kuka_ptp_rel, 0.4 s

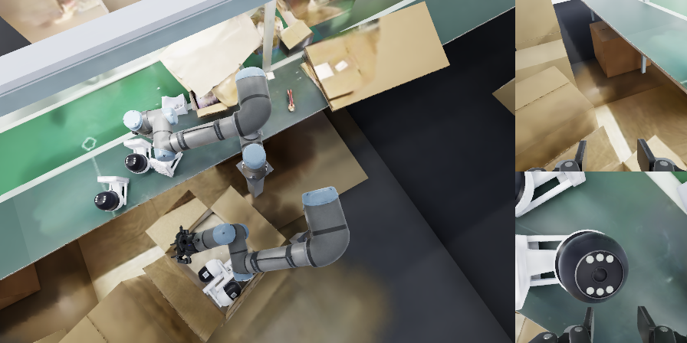R joints -118 -87 -108 -80 82 31, 300 -633 233, -14 -9 -99, -85 -50 17, 43. L joints -116 -101 -115 2 93 7, 557 -131 306, 77 -32 -55, -46 -88 -12, 49. Camera 242 56 1419, -16 -21 -96, -78 62 0

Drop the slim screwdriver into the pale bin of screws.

R: PTP_REL {A1 -0.67, A2 0.22, A3 -0.42, A4 0.21, A5 0.19, A6 0.78}
R: GRIP(42.0)
L: PTP_REL {A1 -0.01, A2 -0.08, A3 0.05, A4 0.05, A5 -0.01, A6 0.00}
L: GRIP(48.6)
